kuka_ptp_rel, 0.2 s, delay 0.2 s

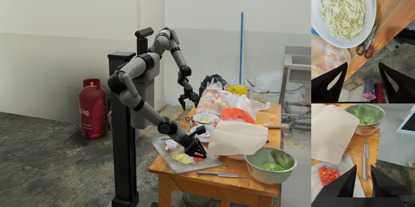R joints -30 86 -65 -118 66 -7 12, 458 -293 102, 77 20 -61, 25 -97 1, 36. L joints -58 99 -96 -137 35 45 -3, 232 307 93, 12 4 -99, -76 -63 -12, 80. Torso joints 600. Base. Camera 736 -1678 865, -33 88 -34, 94 35 0

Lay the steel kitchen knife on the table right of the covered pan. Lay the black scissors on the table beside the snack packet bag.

R: PTP_REL {A1 0.00, A2 0.00, A3 -0.08, A4 0.00, A5 0.16, A6 0.00, A7 0.14}
R: GRIP(36.7)
L: PTP_REL {A1 0.00, A2 0.00, A3 -0.01, A4 -0.07, A5 -0.15, A6 0.03, A7 -0.22}
L: GRIP(79.2)
